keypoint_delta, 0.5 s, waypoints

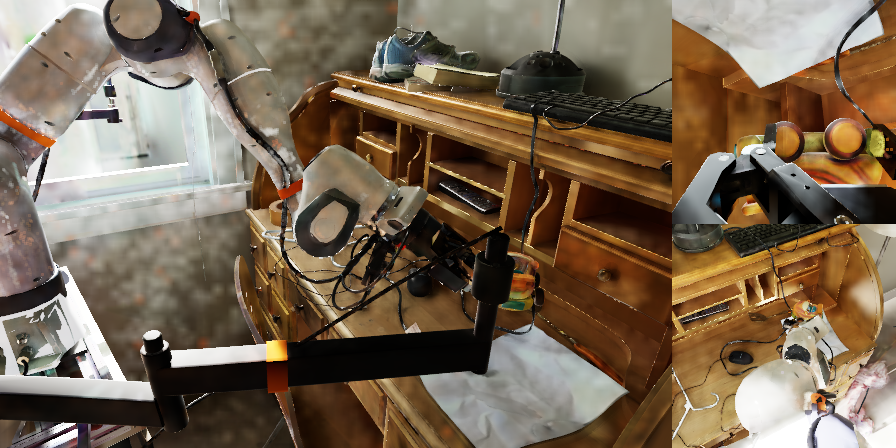R 246 400 653, 80 57 -20, 27 -5 96, 71. Camera 751, 0 41 91, 100 0 0

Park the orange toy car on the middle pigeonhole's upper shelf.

R432436649537492613475498539
